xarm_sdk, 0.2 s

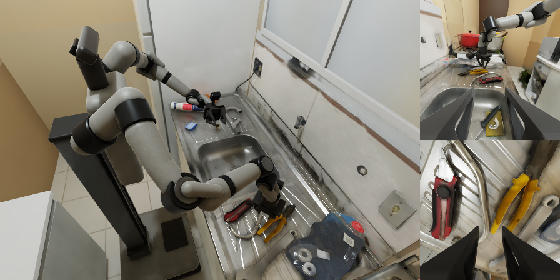R 446 -348 71, -2 -1 -100, 65 -76 0, 34. L 405 54 212, 1 -100 0, -100 -1 8, 45. Camera 127 -670 854, 22 68 -70, 95 -30 0
right.set_servo_cartesian([445.5, -348.2, 71.4, -179.8, 1.3, 40.5])
right.set_gripper_position(322)
left.set_servo_cartesian([404.9, 53.8, 211.9, 90.4, -85.5, 0.2])
left.set_gripper_position(429)

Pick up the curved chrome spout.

right.set_servo_cartesian([459.8, -322.5, 74.1, -180.4, 0.3, 43.6])
right.set_gripper_position(332)
left.set_servo_cartesian([405.0, 54.1, 211.7, 91.0, -85.5, -0.4])
left.set_gripper_position(427)
